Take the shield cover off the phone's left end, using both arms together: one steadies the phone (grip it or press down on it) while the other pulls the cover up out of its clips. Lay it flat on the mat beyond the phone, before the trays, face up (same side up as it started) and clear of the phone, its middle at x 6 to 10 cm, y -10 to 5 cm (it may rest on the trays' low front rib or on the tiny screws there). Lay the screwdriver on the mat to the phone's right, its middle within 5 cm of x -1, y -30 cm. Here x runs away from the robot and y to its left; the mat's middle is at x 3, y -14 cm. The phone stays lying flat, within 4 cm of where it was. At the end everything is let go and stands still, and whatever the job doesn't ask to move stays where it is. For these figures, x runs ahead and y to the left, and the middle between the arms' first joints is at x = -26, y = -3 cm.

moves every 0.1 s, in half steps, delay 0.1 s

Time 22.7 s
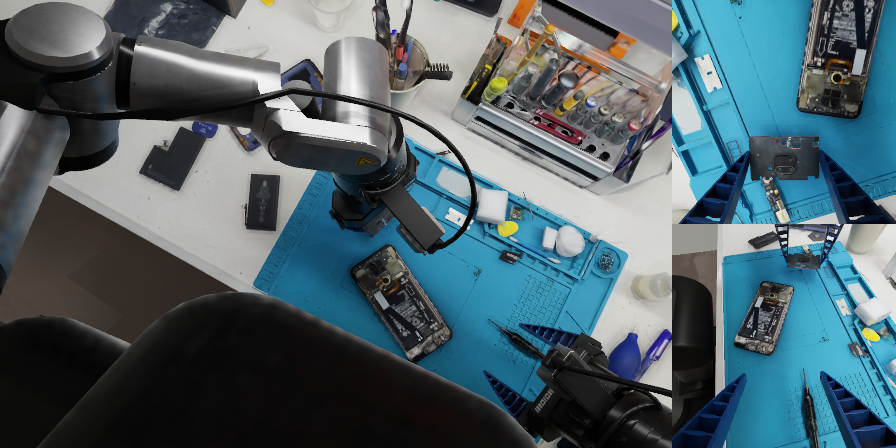C580 R556704243446571545563499578079e572629154 L515716292517597482427500432066e443628301

R531498496497496493515 L499530498
R512500497499498498505 L498528496
R506500499 L498524496
L500516496
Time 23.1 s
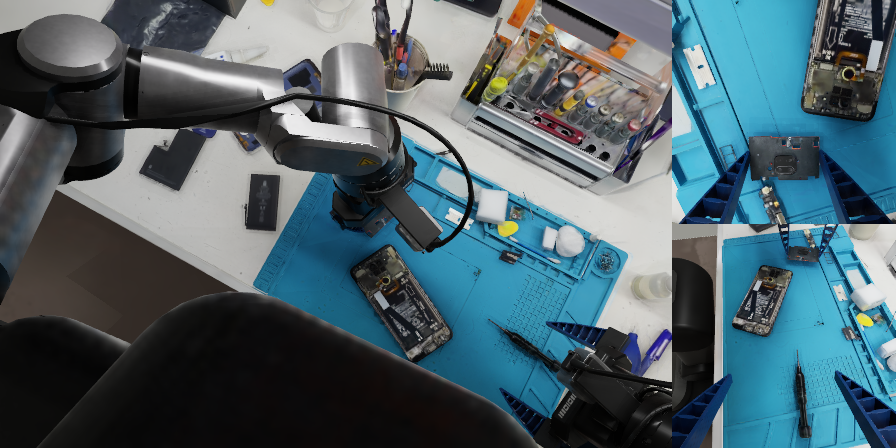C580 R561704242447574541561499579100e575627156 L515721292518597482427500431066e444630300

L499510498
L499504498
hold
hold
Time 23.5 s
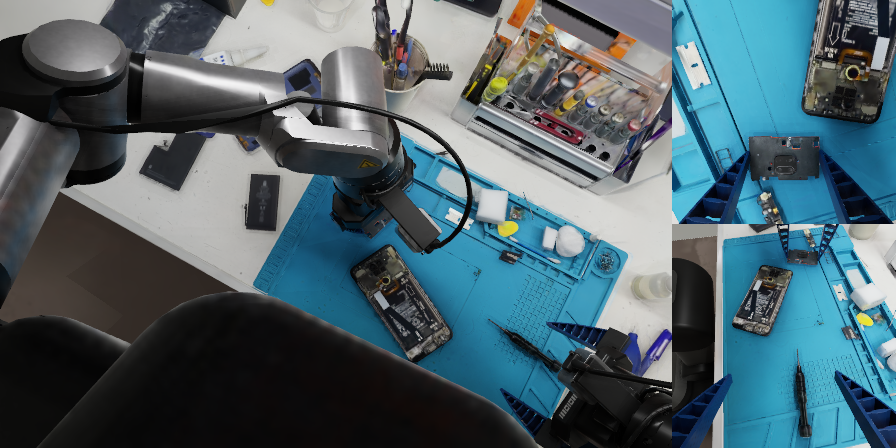C580 R561704242447574541561499579100e575627156 L515722292517597482427500431066e444631299

hold
L499502498500500500514
L499500498500500500513
L502498499500500500510
L503498505
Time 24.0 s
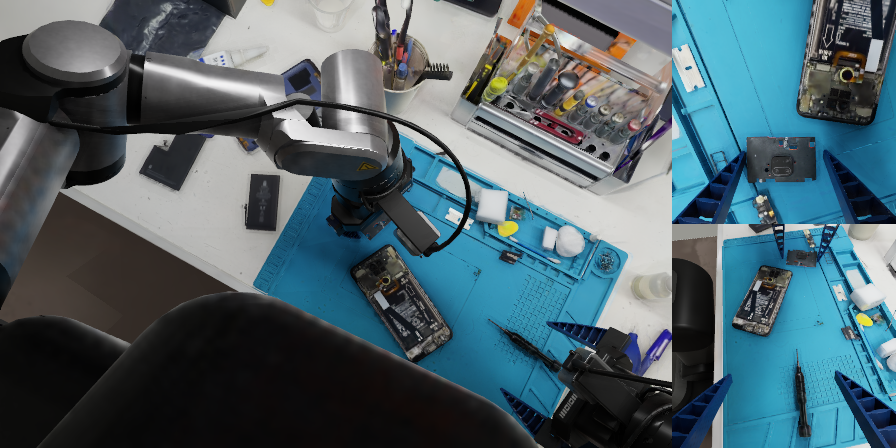C580 R561704242447574541561499579100e575627156 L515722291517597481427499432075e444631299

L503490505
L503480505
L500462504500500500525
L495450503500500500524
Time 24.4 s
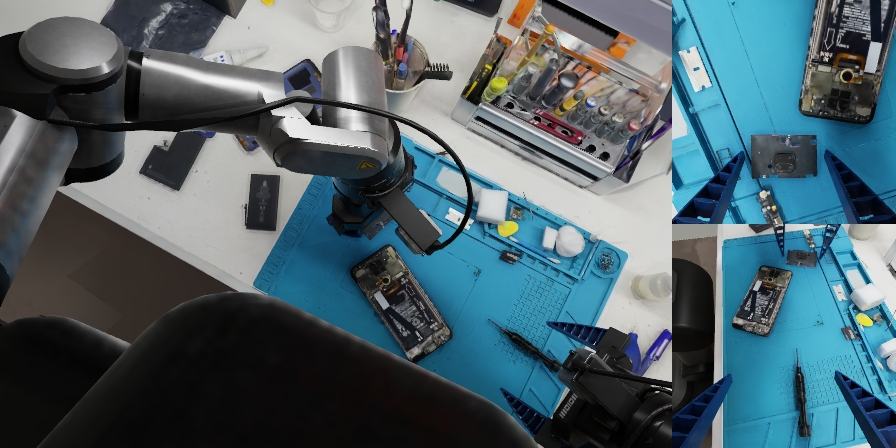C580 R561704242447574541561499579100e575627156 L515719291517597481427499431087e443629301

L486440502499500498514
L477436502
L472446502
L472454502
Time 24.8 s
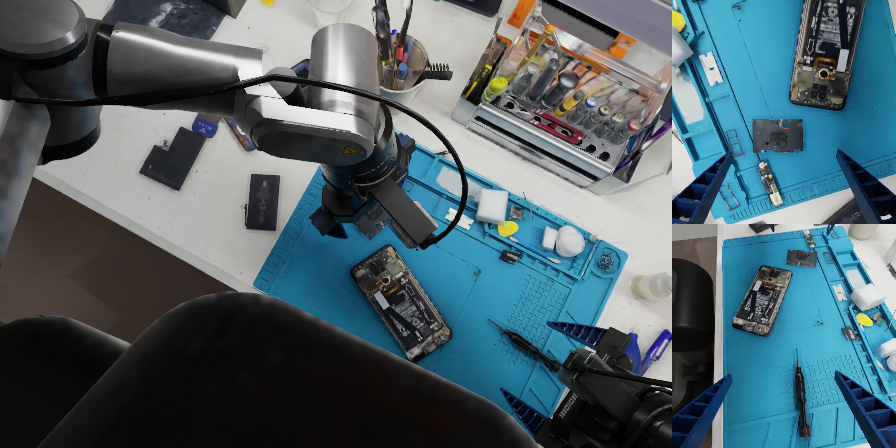C580 R561704242447574541561499579100e575627156 L512709292518596481427500431101e438625304

L480472501
L490484502
L496492500
L496496502e501488506
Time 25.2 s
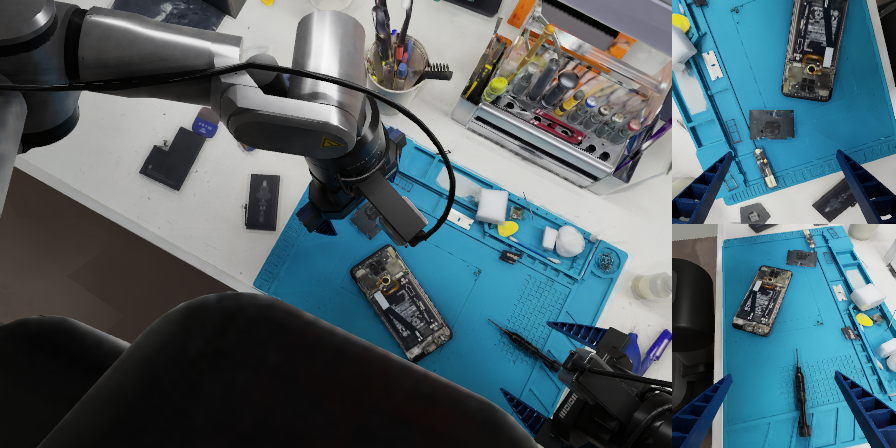C580 R561704242447574541561499579100e575627156 L509704292518596481427500432101e435622305

Le503488505
hold
hold
hold
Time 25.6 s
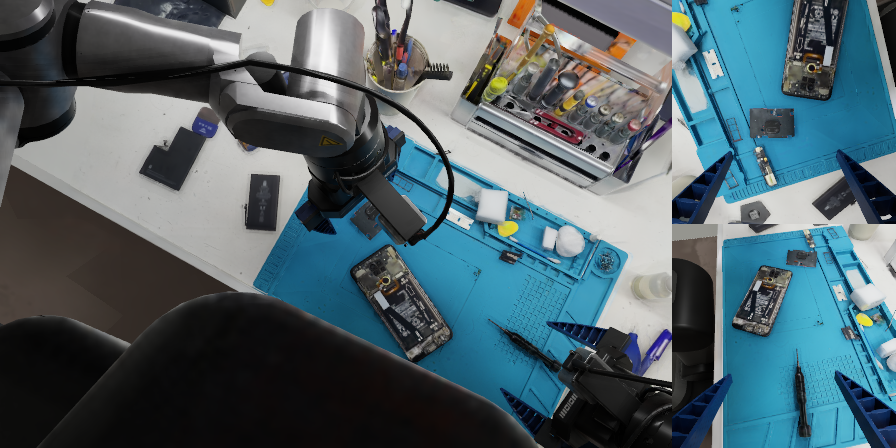C580 R561704242447574541561499579100e575627156 L509704292518596481427500432101e435620306

hold
hold
hold
hold
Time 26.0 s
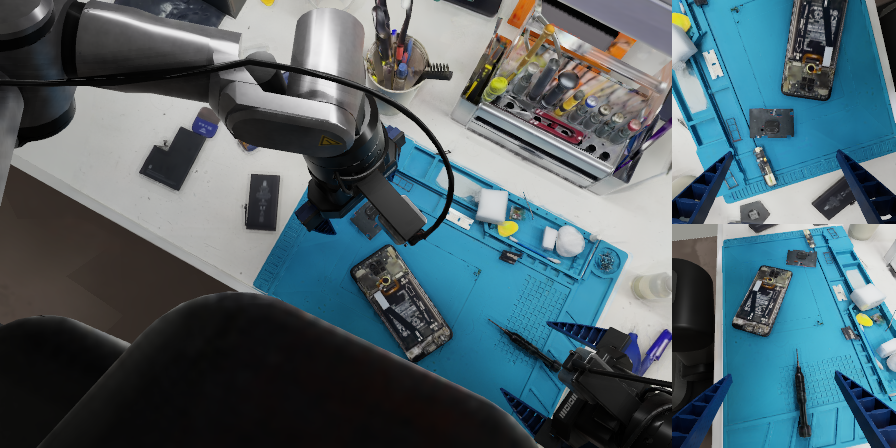C580 R561704242447574541561499579100e575627156 L509704292518596481427500431101e434620306

hold
hold
hold
hold
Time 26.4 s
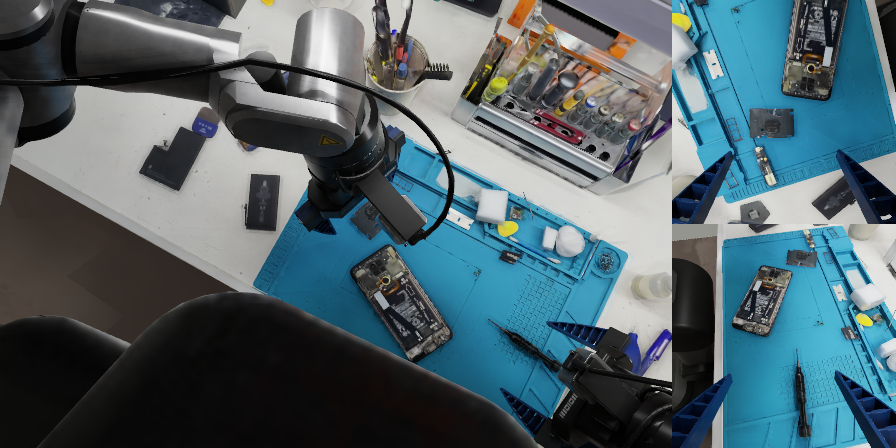C580 R561704242447574541561499579100e575627156 L509704292518596481427500431101e434620306

hold
hold
hold
hold
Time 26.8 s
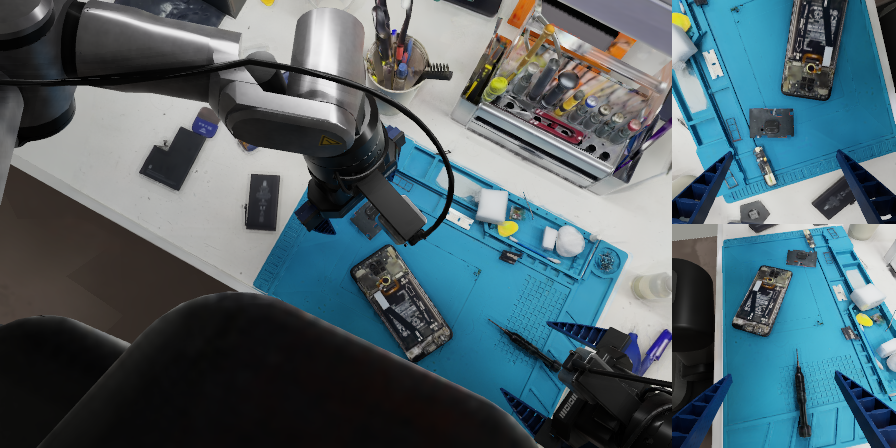C580 R561704242447574541561499579100e575627156 L508704292518596481427500431101e434620306

done
